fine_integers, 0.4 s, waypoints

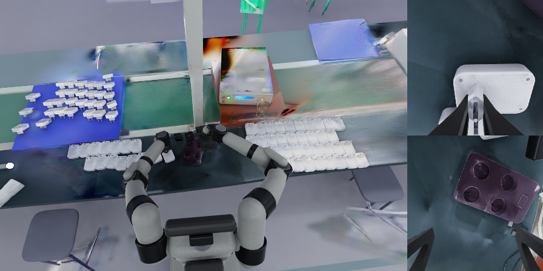R 503 -27 172, 5 28 -96, 98 16 10, 89. L 555 181 35, 0 0 -100, -94 -33 0, 14. Camera -138 -11 1255, 54 -2 -84, -7 -100 -2
50261,-2675,17219,-19117,-22876,-3736,8933,55478,18077,3466,25626,-18163,-17,1372

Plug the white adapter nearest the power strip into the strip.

50247,-2563,17664,-16627,-22928,-6308,8913,55447,17995,5037,25488,-18271,291,0
